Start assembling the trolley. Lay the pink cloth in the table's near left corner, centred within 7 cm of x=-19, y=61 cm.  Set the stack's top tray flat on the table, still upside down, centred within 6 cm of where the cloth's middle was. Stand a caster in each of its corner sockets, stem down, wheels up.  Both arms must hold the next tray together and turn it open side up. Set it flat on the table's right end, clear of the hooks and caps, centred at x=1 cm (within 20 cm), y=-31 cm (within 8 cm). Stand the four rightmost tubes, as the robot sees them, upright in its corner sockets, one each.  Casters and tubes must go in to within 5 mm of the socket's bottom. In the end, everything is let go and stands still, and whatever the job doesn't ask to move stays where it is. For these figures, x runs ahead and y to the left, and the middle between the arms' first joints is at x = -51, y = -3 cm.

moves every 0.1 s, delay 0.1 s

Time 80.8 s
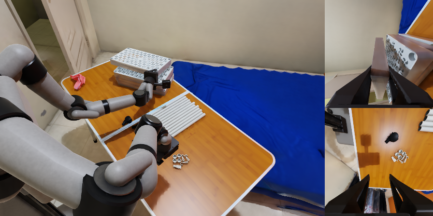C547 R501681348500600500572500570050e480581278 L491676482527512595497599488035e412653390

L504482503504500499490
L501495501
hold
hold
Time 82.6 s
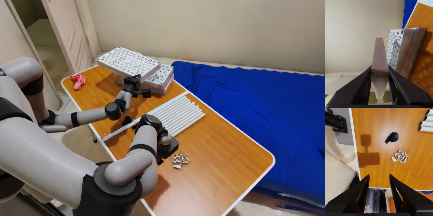C547 R500681348500600500572500570050e480581278 L470671459539506592499600494035e375667384

L473507472498504501490
L473508472499504502490
L473508472499504502490
L473506471499505501490e462492497
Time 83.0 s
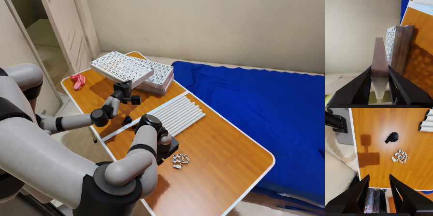C547 R500681348500600500572500570050e480581278 L459672449544507590498600493035e361667380

L474507472499504501490e464490498
L474511473498504502490
L474513473497503502490
L475518473496503503490
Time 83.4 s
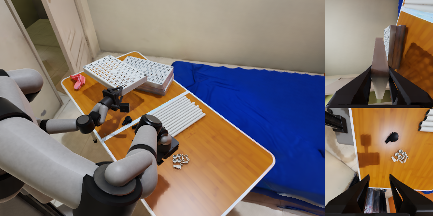C547 R500681348500600500572500570050e480581278 L448674437549509587497600492035e347663378

L476523474495502504490
L478525476494502504490e478488500
L480526478493501504490e482489503
L482528480493501504490
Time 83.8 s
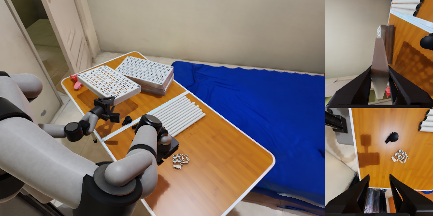C547 R500681348500600500572500570050e480581278 L440682429550516585492599486035e339660375

L482529481493501504490
L484532483493501504490
L487532485494501504490e494496498
L491521492497500503490e498498503
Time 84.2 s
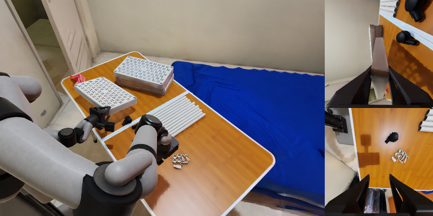C547 R500681348500600500572500570050e480581278 L434693422549526583488596477035e335658373

L497514497
L501511501
L501512500496500501514
L500511501492500504513
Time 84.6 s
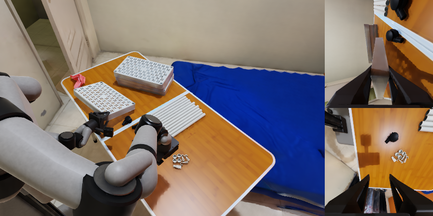C547 R500681348500600500572500570050e480581278 L432699420549528583486596476035e335658373

L500513500489500506516
L499513499490500506507
L499514497490500505507e503496518
L499515497490500505505e503495521
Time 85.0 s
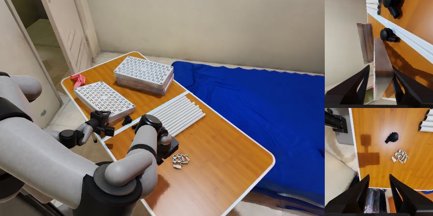C547 R500681348500600500572500570050e480581278 L432702421546539579480592466051e335658376

L501514499491501505500
L500513499492501505500
L499512497493500504500
L499509496495500503500
